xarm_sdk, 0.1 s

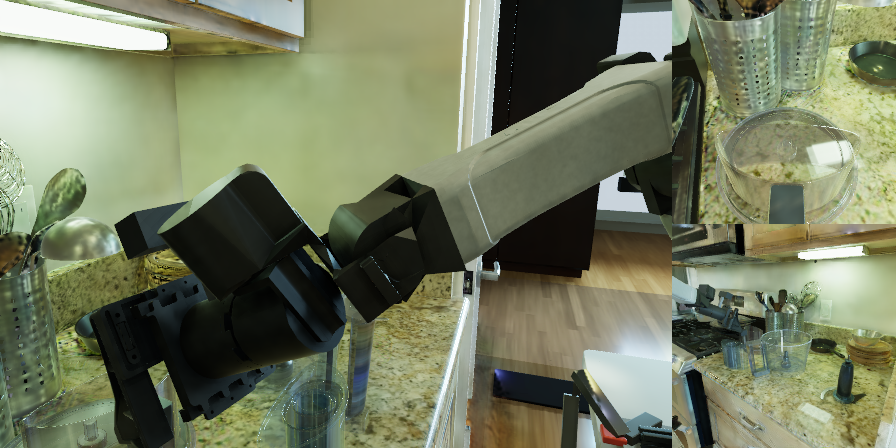R 503 240 130, 88 -15 -45, -17 -98 -1, 74. Camera 233 528 378, 37 -90 -24, -93 -38 0
arm.set_servo_cartesian([503.2, 239.6, 130.3, -179.3, -63.1, -10.6])
arm.set_gripper_position(850)

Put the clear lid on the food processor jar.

arm.set_servo_cartesian([519.8, 236.2, 115.6, -179.8, -62.9, -10.7])
arm.set_gripper_position(847)
